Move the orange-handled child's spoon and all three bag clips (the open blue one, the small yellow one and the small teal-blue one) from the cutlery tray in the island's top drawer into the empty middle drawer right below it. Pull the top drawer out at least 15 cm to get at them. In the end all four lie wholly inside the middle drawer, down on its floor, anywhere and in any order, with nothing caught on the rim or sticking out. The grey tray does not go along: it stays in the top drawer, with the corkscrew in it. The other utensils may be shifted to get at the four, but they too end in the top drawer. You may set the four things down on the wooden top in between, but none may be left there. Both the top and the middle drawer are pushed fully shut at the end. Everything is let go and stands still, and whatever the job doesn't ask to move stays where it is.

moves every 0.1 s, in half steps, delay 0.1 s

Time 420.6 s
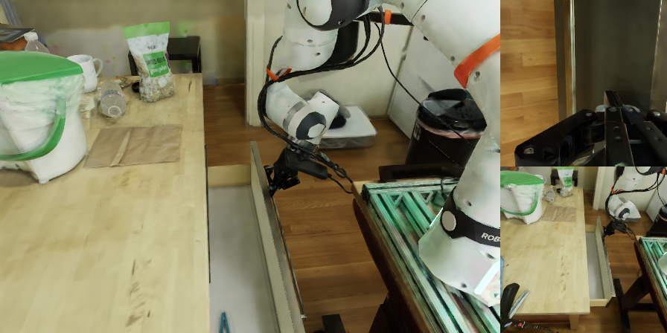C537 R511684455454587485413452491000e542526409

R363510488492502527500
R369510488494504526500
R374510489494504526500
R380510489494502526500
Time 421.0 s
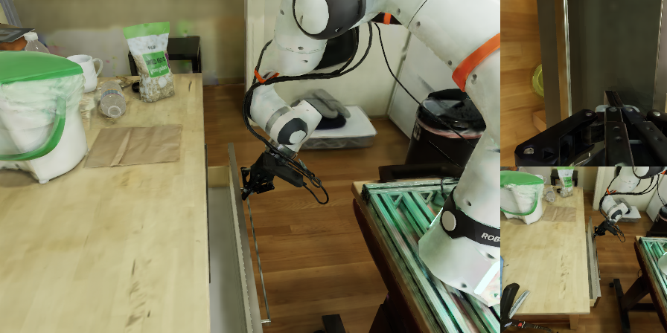C537 R490684452442579482420440494000e540530409

R384510490496500526500
R396510493496500520500
R406510494499500516500
R422508493499500510500
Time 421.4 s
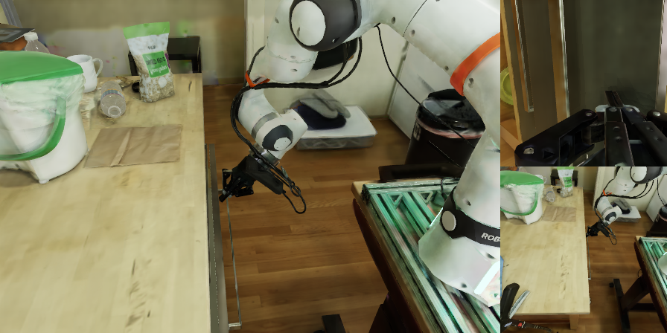C537 R473684451432571481428431496000e539536410

R434508492
R453510492
R466512493
R477514492
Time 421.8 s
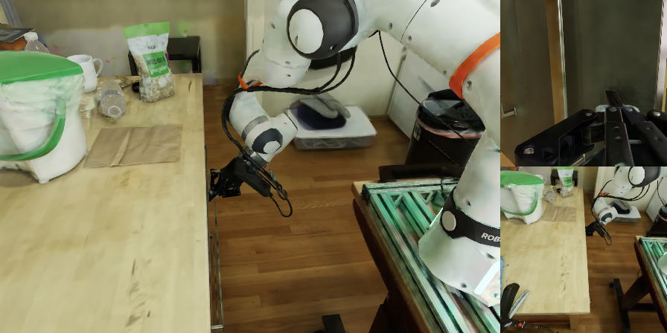C537 R464683450429567481432427495000e538539409

R481514492499502494500
R481512490497502494500
R479512490497502494500
R483512488497502494500
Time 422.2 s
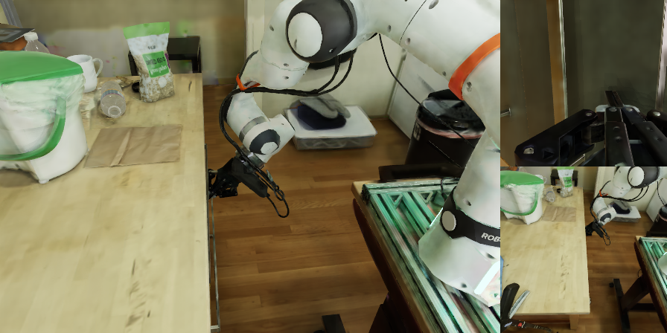C537 R462684450428567481433426495000e538540409

R485512489499502492500
R489512489499502492500
R493512489499502492500
R493512491499502492500
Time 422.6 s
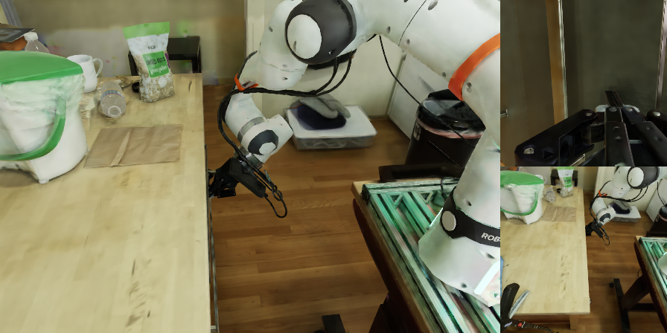C537 R460684450428567481433426495000e537541409

R495512491499502492500
R495512491499502492500
R495508491
R494504495
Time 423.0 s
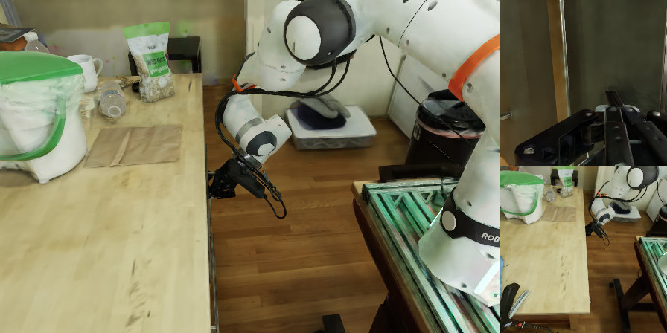C537 R460685450429568481431428497000e537541408

R494500497
R494500497
R494500497
R520494502
R546488504
R580478509
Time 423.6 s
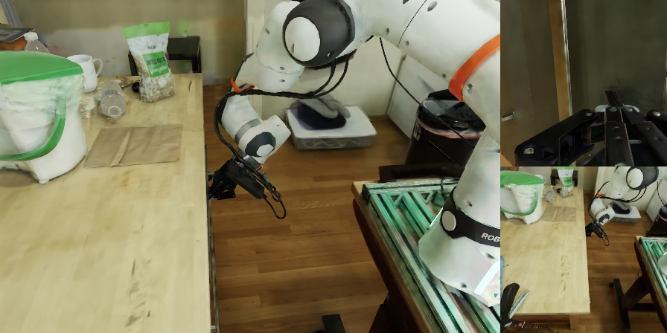C537 R460685449430569482430429497000e536541408

R610468510
R632442508505498492540
R642416505512498483540
R643394499516498473540
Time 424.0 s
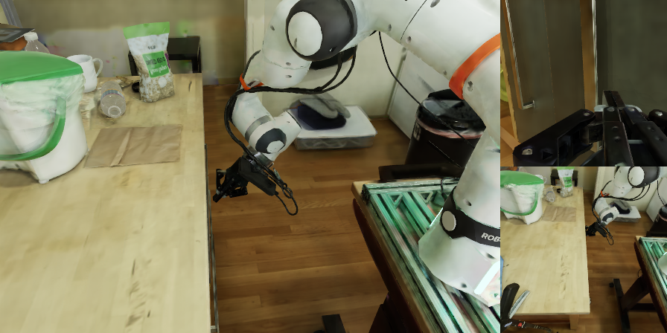C537 R472685454433573484427432497008e538537409

R641380491519500466540
R626390479517498465540
R611404470515496467540
R585434465508496477540
